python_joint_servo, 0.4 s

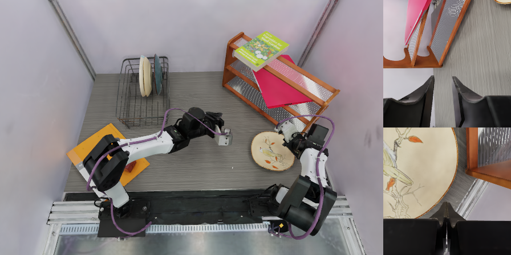R joints -31 61 31 -27 -17 -67, 232 -426 82, 60 -3 -80, 51 -75 41, 0. L joints -52 95 60 16 9 67, 314 -94 210, 44 -84 -33, -53 6 -85, 23. Camera -194 16 980, 52 1 -85, -2 -100 -2
right.servo_j([-0.549, 1.061, 0.550, -0.464, -0.293, -1.167])
right.gripper.move(0.000)
left.servo_j([-0.912, 1.663, 1.050, 0.273, 0.163, 1.169])
left.gripper.move(0.023)

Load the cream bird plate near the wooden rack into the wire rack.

left.servo_j([-0.981, 1.796, 1.034, 0.262, 0.128, 1.271])
